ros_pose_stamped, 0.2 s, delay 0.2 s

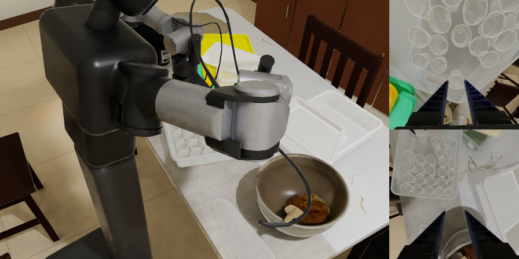R 327 -241 166, 23 37 -90, 95 -30 12, 49. L 305 80 78, 1 0 -100, -98 -18 -1, 41. Camera -289 -807 978, 42 58 -70, 81 -59 -1
right_pose: {position: {x: 0.3269, y: -0.2406, z: 0.1663}, orientation: {x: -0.779, y: -0.586, z: -0.208, w: 0.079}}
right_gripper: {position: 0.0489}
left_pose: {position: {x: 0.3052, y: 0.0804, z: 0.0779}, orientation: {x: -0.767, y: 0.642, z: -0.001, w: 0.003}}
left_gripper: {position: 0.0406}

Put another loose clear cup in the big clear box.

right_pose: {position: {x: 0.3270, y: -0.2407, z: 0.1665}, orientation: {x: -0.779, y: -0.586, z: -0.209, w: 0.078}}
right_gripper: {position: 0.0479}
left_pose: {position: {x: 0.3039, y: 0.0806, z: 0.0557}, orientation: {x: -0.766, y: 0.643, z: 0.001, w: 0.002}}
left_gripper: {position: 0.0384}
